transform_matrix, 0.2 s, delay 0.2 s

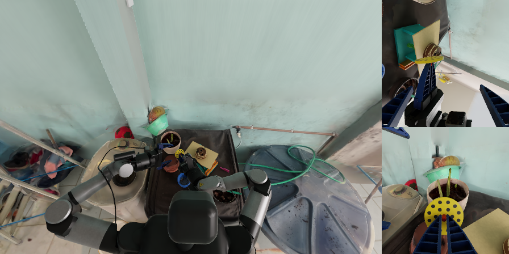R 459 47 210, 84 51 -21, 52 -86 0, 7. L 430 103 278, 53 -77 -36, 47 -10 88, 101. Camera -51 -15 1063, 67 0 -75, 2 -100 1
right matrix: 0.178 0.518 0.837 0.459 0.105 -0.856 0.507 0.047 0.978 -0.002 -0.207 0.210; gripper: 0.007
left matrix: 0.709 0.466 0.530 0.430 0.635 -0.096 -0.766 0.103 -0.306 0.880 -0.364 0.278; gripper: 0.101

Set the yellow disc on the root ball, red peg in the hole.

right matrix: -0.048 0.623 0.781 0.460 0.003 -0.782 0.624 0.056 0.999 0.032 0.035 0.221; gripper: 0.000
left matrix: 0.709 0.466 0.529 0.430 0.635 -0.096 -0.766 0.103 -0.307 0.879 -0.364 0.278; gripper: 0.102
